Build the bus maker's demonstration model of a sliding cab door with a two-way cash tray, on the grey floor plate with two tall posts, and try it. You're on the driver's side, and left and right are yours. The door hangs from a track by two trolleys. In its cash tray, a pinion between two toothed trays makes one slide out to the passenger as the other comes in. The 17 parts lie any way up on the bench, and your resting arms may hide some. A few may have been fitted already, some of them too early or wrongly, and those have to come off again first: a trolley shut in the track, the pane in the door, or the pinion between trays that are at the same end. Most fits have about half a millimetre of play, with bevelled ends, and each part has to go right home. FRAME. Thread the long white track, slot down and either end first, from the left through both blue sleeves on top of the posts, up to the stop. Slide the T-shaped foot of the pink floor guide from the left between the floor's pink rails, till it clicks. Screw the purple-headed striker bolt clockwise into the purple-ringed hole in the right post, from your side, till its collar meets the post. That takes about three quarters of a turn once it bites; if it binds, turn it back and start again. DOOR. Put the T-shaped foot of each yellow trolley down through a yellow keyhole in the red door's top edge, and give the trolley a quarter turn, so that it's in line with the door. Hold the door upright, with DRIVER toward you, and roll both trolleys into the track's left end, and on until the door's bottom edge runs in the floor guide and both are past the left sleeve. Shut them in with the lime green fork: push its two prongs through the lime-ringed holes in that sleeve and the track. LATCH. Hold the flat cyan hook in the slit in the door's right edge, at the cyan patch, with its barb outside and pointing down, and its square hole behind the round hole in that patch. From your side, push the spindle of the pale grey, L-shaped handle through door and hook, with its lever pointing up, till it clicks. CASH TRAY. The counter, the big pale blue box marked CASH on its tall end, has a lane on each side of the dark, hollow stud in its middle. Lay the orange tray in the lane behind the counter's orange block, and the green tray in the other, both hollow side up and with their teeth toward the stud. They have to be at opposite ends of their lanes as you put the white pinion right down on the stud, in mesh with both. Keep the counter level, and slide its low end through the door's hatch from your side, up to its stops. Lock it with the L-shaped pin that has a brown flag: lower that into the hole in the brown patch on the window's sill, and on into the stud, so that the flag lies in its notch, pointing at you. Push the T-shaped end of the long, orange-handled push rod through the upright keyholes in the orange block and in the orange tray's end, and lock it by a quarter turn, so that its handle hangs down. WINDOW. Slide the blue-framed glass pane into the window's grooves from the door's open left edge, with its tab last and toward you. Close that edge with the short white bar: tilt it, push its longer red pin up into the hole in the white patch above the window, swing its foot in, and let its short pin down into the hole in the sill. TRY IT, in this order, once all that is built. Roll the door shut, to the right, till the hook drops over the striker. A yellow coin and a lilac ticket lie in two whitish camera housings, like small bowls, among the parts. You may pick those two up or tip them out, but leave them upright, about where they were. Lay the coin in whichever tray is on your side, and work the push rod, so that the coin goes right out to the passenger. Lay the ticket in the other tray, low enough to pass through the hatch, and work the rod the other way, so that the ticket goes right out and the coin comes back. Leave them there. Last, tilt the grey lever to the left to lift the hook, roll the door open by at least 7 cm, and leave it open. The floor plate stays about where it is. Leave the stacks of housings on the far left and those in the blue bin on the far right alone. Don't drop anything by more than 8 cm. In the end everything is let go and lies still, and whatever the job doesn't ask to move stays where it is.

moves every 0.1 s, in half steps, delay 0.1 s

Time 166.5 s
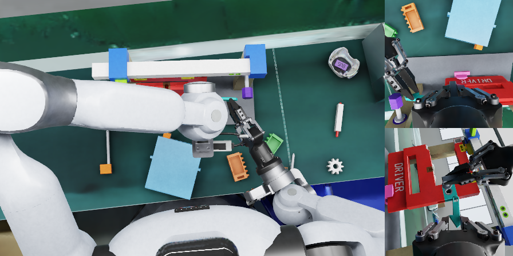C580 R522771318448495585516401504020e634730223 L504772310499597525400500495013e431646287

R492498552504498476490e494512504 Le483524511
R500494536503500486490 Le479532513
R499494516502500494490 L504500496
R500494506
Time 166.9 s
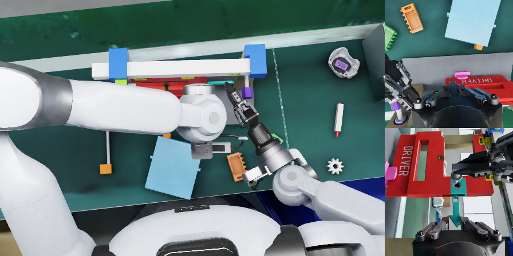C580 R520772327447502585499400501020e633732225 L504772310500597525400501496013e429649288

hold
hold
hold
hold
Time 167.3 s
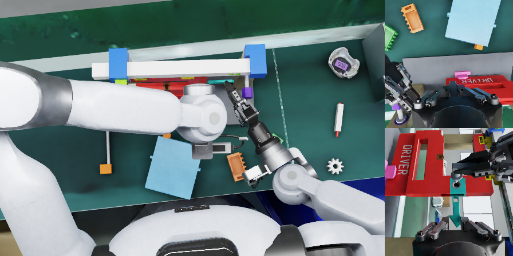C580 R520772327447502585499400501020e633732226 L504772310500597525400501496013e429649288

hold
hold
hold
R500498502 L500500500502504500490
R500496502500502502490 L500500500504506502490
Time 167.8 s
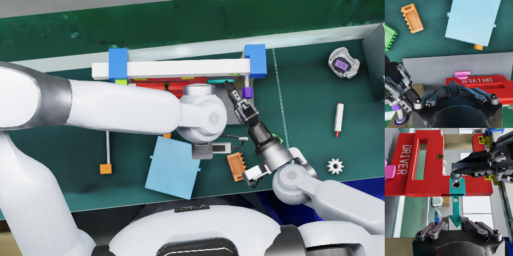C580 R520771328447501585499400501020e633732226 L504772310500597526400501497013e428649289

R494496502
R488498499 Le483524509
R488500497e489520481 Le477532510
R488502497e488520477 L504502498
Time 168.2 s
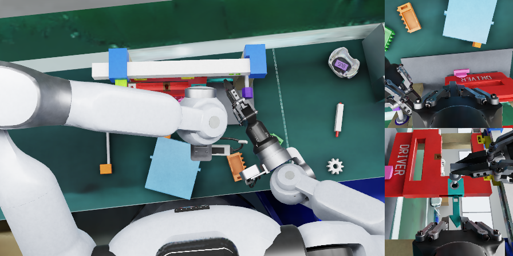C580 R519771328447501585500400501020e632734225 L504772310499596526400500499013e428651289

R490502499
R492500499
R490500499 Le481528507
R488500499e487520483 Le477534508
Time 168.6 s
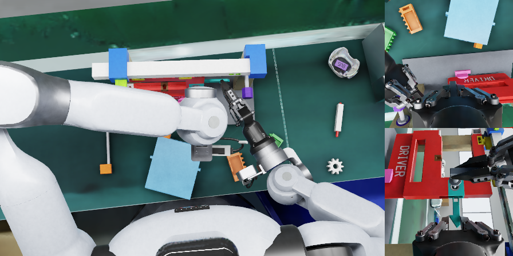C580 R517771328448501585500400501020e630737222 L504772310499596527400499499013e427653290

R488500499e486520477 L504500498
R492500499
R490500499
R490500499 Le484524505
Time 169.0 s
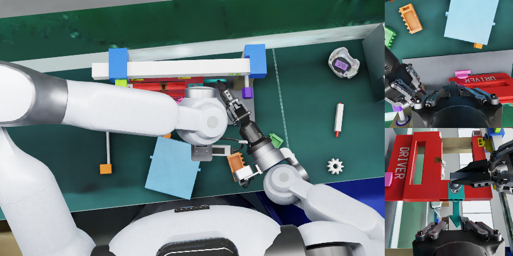C580 R515771328448501585500400501020e627740219 L504772310499596527400500499013e425656291

R490500499e485518483 Le482528505
R488500499e483520479
R492500499
R492502499
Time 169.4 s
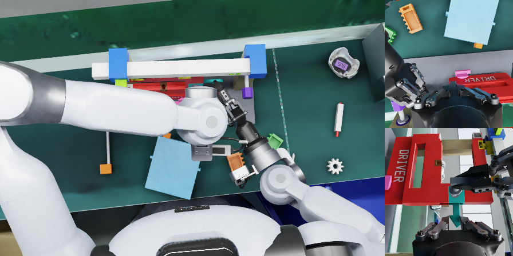C580 R513771328448501585500400501020e625743217 L504772310499596527400500499013e423659292

R492502499
R494502500e489512487 Le488520503
R498504500e493508487 Le488518503
R502504500
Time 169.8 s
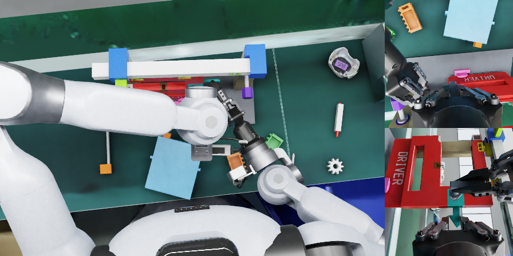C580 R512770328448500585500400501020e624745216 L504772310499596527400500499013e423660292

R502504500
R502504500
R502504500
hold
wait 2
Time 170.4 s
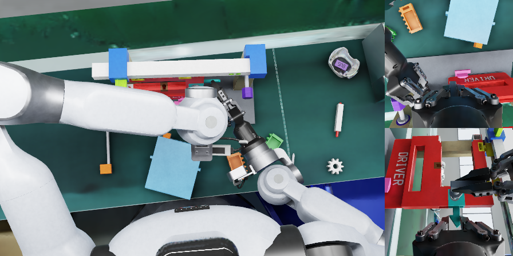C580 R512771328448501585500400501020e624745215 L504772310499596527400500499013e422661292

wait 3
R496502502 L494500500498498498490
R490502501 L490500501
R490502501500498498490 L490502499
R496500502 L496502496
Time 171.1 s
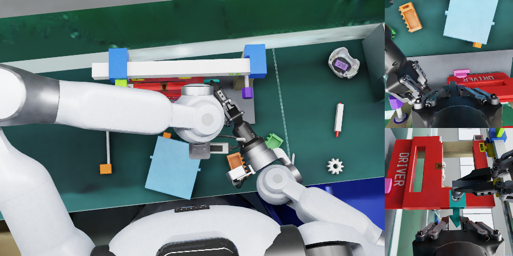C580 R511771328447501585500400501021e623745215 L503772311500596526400501498013e420662292

Re495506492 L498502496
Re493506489
hold
hold
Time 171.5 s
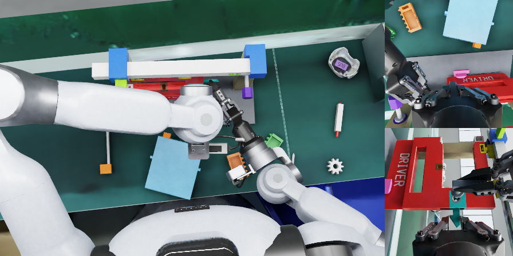C580 R511771328447501585499400501021e623746215 L503772310500597526400501498013e420662291

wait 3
L500500504500496500490
L499500508
L499498512
L499498512
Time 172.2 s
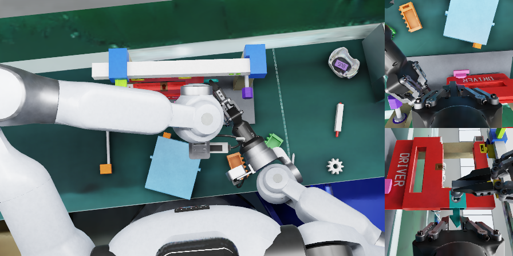C580 R511771328447501585499400501021e623746215 L503772311500597526400501497013e420662291

L497500512
L497500512
L499500512
L499500512
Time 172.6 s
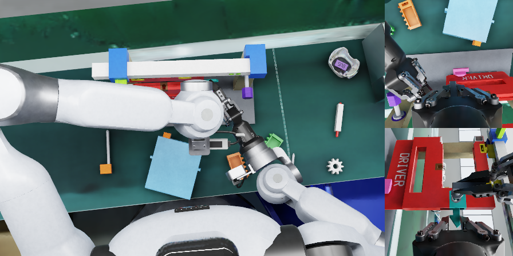C580 R511771328447501585499400501021e623746215 L503772313500597526400500497013e420662291

L499500512
L499500512
L499500514
L499500514
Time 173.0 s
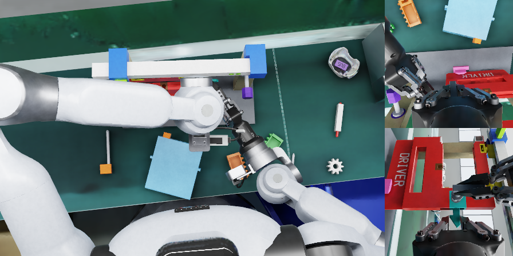C580 R511771328447501585499400501021e623746215 L503772315500597526400500497013e420662292

L499502514e496514504
L499502512e496514504
L499500512
L499498514
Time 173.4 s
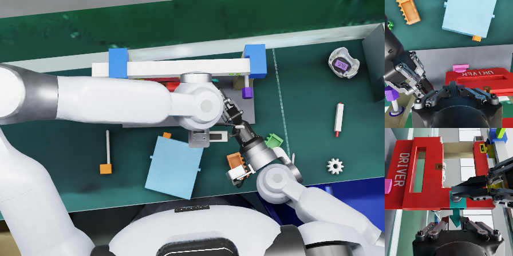C580 R511771328447501585499400501021e623746215 L502772316499597526400500497013e419663292

L501498514
L501498514
L500500500
L500500500
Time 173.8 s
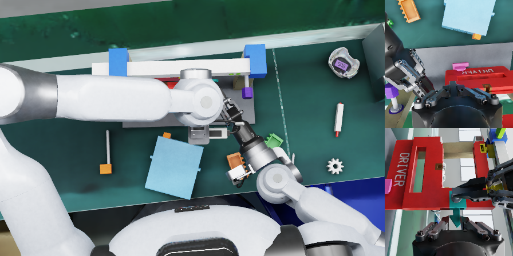C580 R511771328447501585499400501021e623746215 L502772317499597526400500496013e419663292

hold
hold
hold
L500498506
L499496510
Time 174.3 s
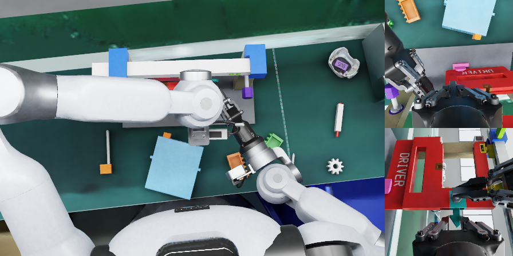C580 R511771328447501585499400501021e623746215 L502772317499597526400500497013e419663292

L501496514
L501498514
L499498516
L501496518
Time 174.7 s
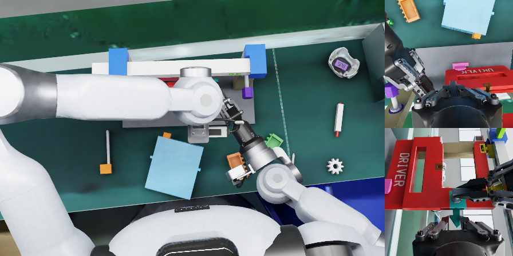C580 R510771328447501585499400501021e623746215 L502772318499597525400500497013e419663292

L501498520
L499498520
L500500500500500500490
hold
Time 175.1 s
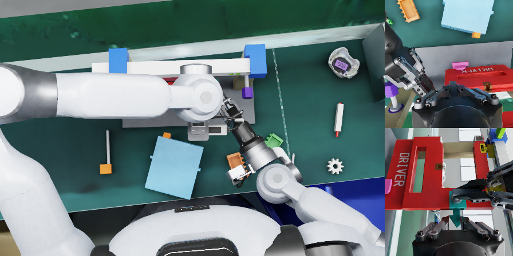C580 R510771328447501585499400501021e623746215 L502772319499597524400500498013e419664292

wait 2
R500500500500500500514 L500500502500500500514
R500500500500500500513 L500500502500500500514
R498500500500500500511 L500500502500500500512
R498500498
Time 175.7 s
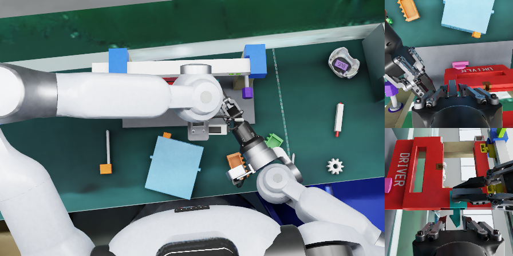C580 R511771328447501585499400501031e623746215 L502772319499597525400500497023e419664292

hold
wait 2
R503500490 L500486496
R509500483 L501474492
R516498473 L493460483
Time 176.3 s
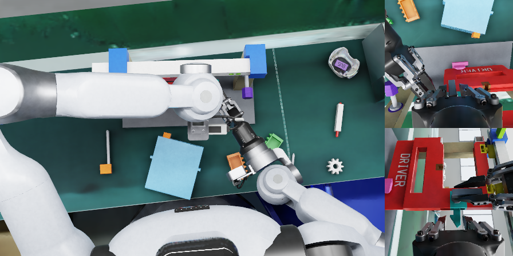C580 R511772326447501585499400501032e623745213 L502770318499597524400500497025e418663291

R520496469e510476469 L484454473498504500500
R516498471e506480468 L470474464494510502507
R513498479 L461496459490516501507
R507494488 L453540453482522503505e461502479
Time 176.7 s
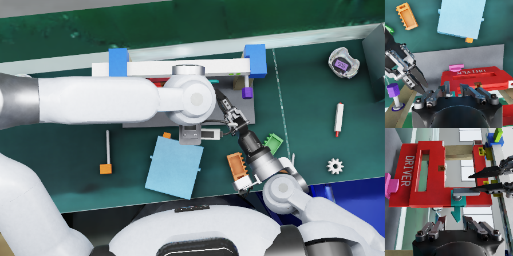C580 R515772321447501585499400501032e625741209 L497765312500598520400500504031e412661287

R504496496 L451570453478526502500e469516488
R502496500 L449592456480524505500
R500496502e493506487 L455598459482520503500
Re491506485 L465600461486514503500
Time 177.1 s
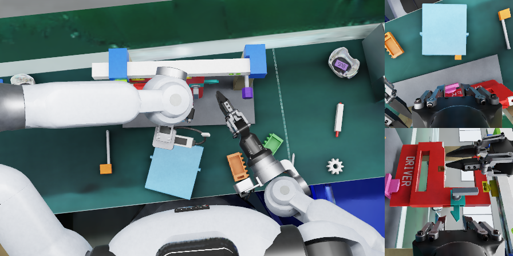C580 R515772320447501585499400501032e626740208 L488780304501600507402500522032e406666286

L468600470490506501500
L476586474494502502500
L479572481e505530510
L491546487e507514509
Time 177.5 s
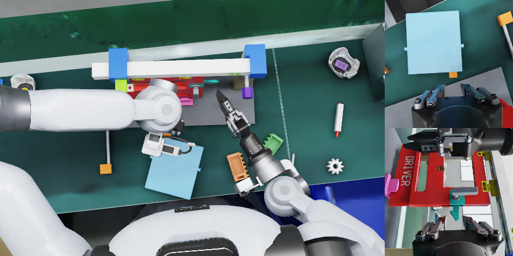C580 R515771320447501585499400501032e625741207 L484797300501600503403500525032e405675288

L491530491
L496514498
Re495504490 L498506498
Re495504490
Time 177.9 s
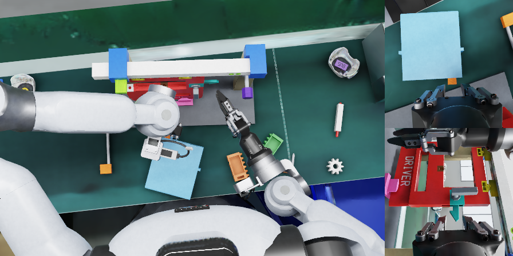C580 R515771320447501585499400501032e625741207 L483801299500600503403500524032e406676288

hold
hold
hold
L500516500
L500530498
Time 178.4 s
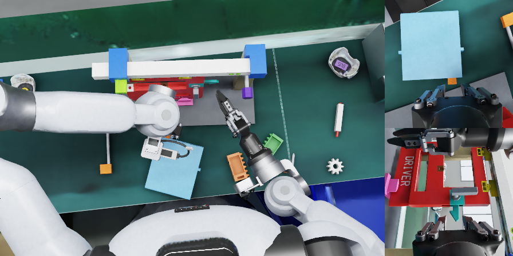C580 R515771321447501585499400501032e624741206 L483802299501600503403500525032e406677289

L498532498500502500500
L500526498
L500520500
L500516500
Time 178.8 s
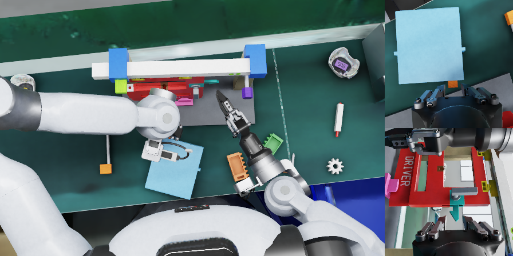C580 R515771321447501585499400501032e624741206 L483807299501600503403500526032e407680290

L498514500
L498514500
L500514500
L500510502
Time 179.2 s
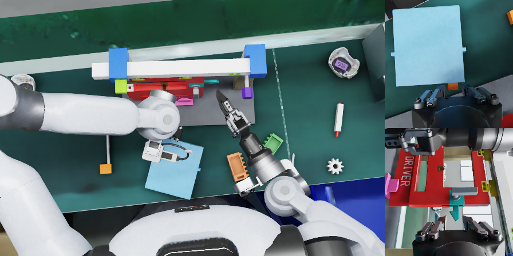C580 R515771321447501585499400501032e624741205 L483810298501600503403500526032e408682290

L500508502
L500508502
L500504500
hold
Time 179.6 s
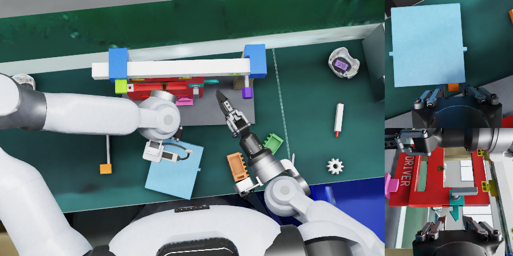C580 R515771321447501585499400501032e624741205 L483811299501600503403500526032e408683291

L500500500500498500468
L500500500500498500468
L498500500500500500479
L498500500500500500482
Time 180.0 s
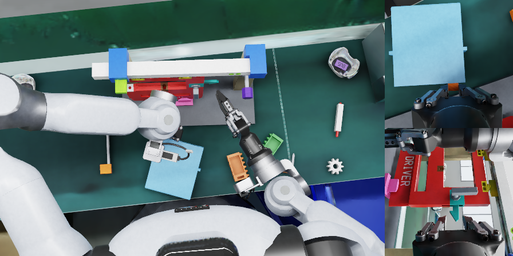C580 R515771321447501585499400501032e624741205 L483811299501600503403500525019e408683291

L500500500500500500482
L500500500500500500482
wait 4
L500494500
L500488500
L500478500
L502470500
L504466502
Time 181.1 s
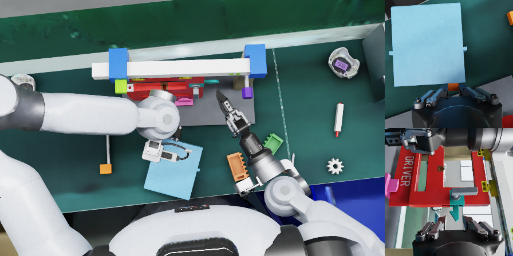C580 R515771321447501585499400501032e624741205 L482808298500600503403500525019e407681290

L504466502
L504478502
L502490502
L502496500
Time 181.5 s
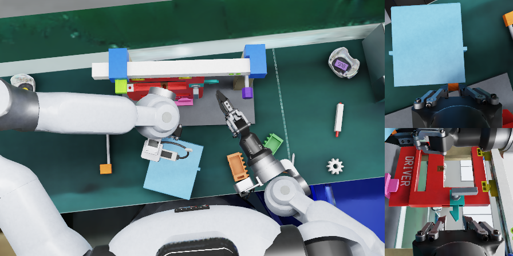C580 R515771321447501585499400501032e624741205 L483804299501600503403500525019e406678289

L502496500
hold
L502496502
hold
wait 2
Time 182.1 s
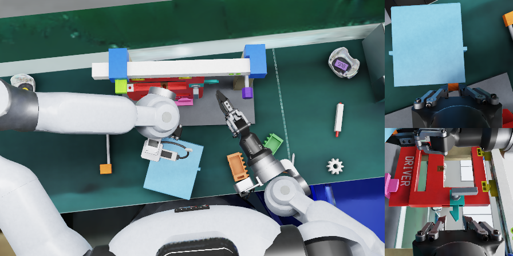C580 R515771321447501585499400501032e625739205 L483804299501600503403500525019e405678288

hold
R517500489498500500500 L504484498496494496490
R534500478494502500500 L510466497493488491490
R550502467490502497500 L516444499489484485490
R561500462488500497500 L520432497487480483490
R565500458488500495500 L520426499487478483490
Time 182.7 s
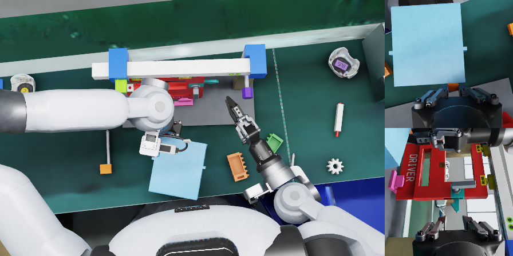C580 R525772315448507585499400507032e631728204 L485794297510599495401510513019e401675284

R563500458490500495500e538396499 L520428497487478483490
R553500464490500497500e526412498 L518430499487478483490
R546502471490502497500 L516430499487478483490
R523500484 L516428499487478483490e474470466
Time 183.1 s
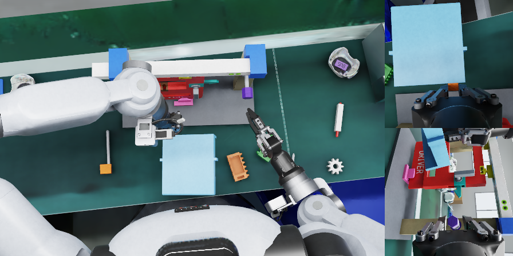C580 R536772308449514585497401514032e637711205 L489780295523596487403523495019e394670277

R507500492 L518428501487478483490e478470466
L514440503489482487490
L510452503491484489490
L508468503494490494490
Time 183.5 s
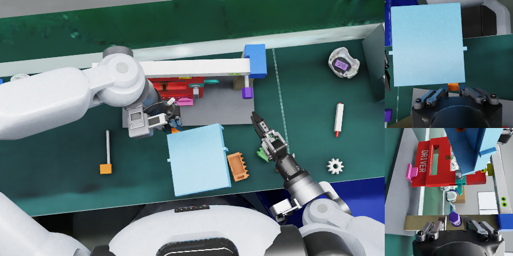C580 R537772307449515585496401515032e638707205 L493767294535592482407531480019e390666272

L504482504498494496490
Re497504492 L502492504
Re497504490 L500496502
hold
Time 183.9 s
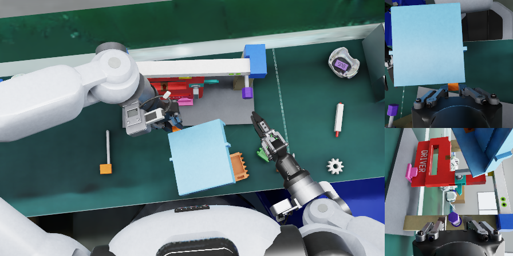C580 R537772307449515585496401515032e638707205 L493765295537591482408532477019e388666270

hold
hold
R480494495510494499486
R461488487518488495486
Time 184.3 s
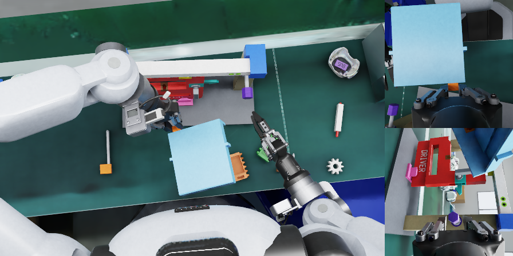C580 R535770306447512584496401512029e638709204 L493765295537591482408532477019e388666270

R461492485531482492490
R465492488541478491500
R475502490543476487500
R476502492543474487500
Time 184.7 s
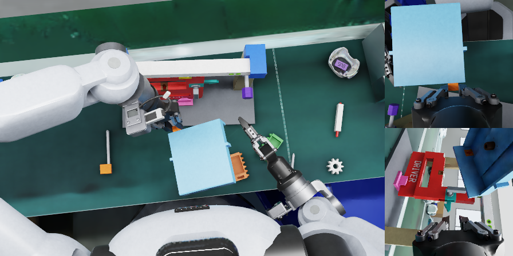C580 R527767303435494575490402483019e635717204 L493765295537591482408533477019e388666270

R478502494543474487500
R480502495545476487500
R482502495545476487500e483552515
R484504497543474487500
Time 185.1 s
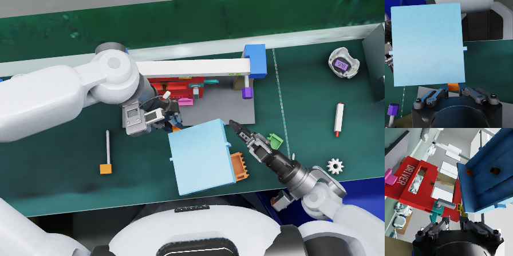C580 R522765301422480559488412454019e633725207 L493765295537591482408533477019e388666270

R488502499545474489500
R488502501545474489500
R488506501545476487500
R490502501545476487500
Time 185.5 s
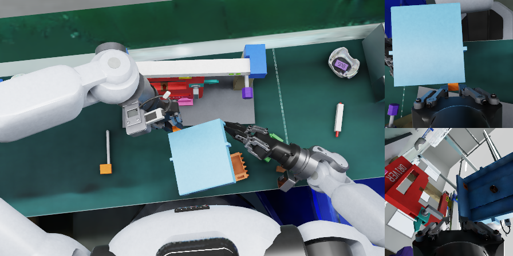C580 R518765298409471530495436423019e630736215 L493765295537591482408533477019e388666270

R492502501545476489500
R492502503545474489500
R492502503545474487500
R492500503547476487500
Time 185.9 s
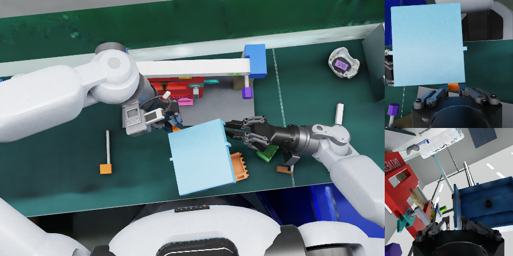C580 R515764297404473502508465407019e627742224 L493765295537591482408533477019e388666270

R494500504539480491500
R494500504528484494500
R496502504518490495500
R498502504512494497500e502494528
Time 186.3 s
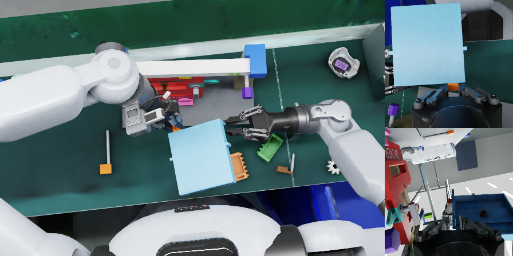C580 R514764297403479486518485403019e625745232 L493765295537591482408533477019e388666270

R500502502506496498500e505490518
hold
hold
R500504500
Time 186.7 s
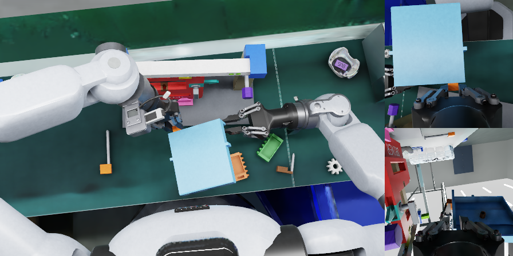C580 R514764297403481482520489403019e625745235 L493765295537591482408533477019e388666270

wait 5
R476496496
R458492493
R461486489
R468488492
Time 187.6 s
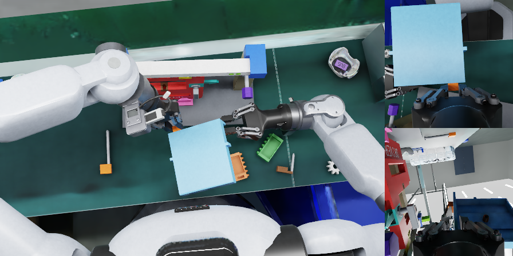C580 R509764296403481483519488403019e624745235 L493765295537591482408533477019e388666270

R470490494e501496508
R470490492500500500500e503494508
R478492492
R484494493
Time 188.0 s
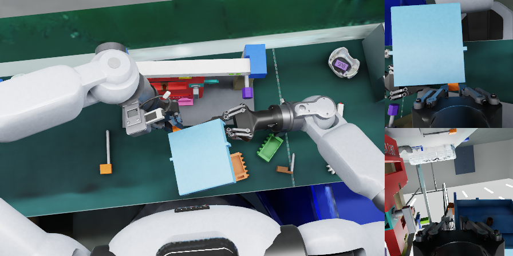C580 R504763296403481483519488403019e624746237 L493765295537591482408533477019e388666270

R486494495
R484492495
R484492495
R486494495
